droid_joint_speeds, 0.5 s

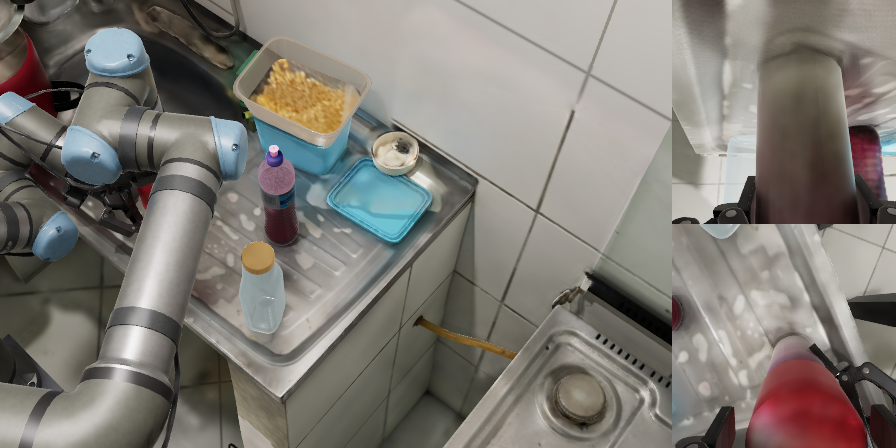R joints 124 -85 85 -91 -90 145, 370 157 273, 0 0 -100, -93 36 0, 88. L joints 89 -101 144 -167 -146 231, 371 154 187, 30 -82 -50, 94 34 0, 60. Camera -10 -562 1355, 40 36 -84, 67 -74 0

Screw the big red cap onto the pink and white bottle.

[0.00, 0.00, 0.00, 0.00, 0.00, 0.00, 0.00, 0.00, 0.00, 0.00, 0.00, 0.00, 0.00, 0.02]
